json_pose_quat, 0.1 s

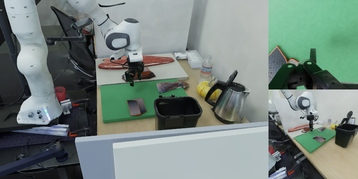R 475 42 89, 6 2 -100, 72 69 5, 66. Camera 285 -944 741, 15 81 -57, 98 -18 0
{"arm": {"position": [0.475, 0.042, 0.089], "rotation": [0.023, 0.395, 0.918, 0.019], "gripper": 0.066}}

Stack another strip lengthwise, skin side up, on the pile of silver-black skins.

{"arm": {"position": [0.466, 0.013, 0.088], "rotation": [0.025, 0.466, 0.884, 0.021]}}
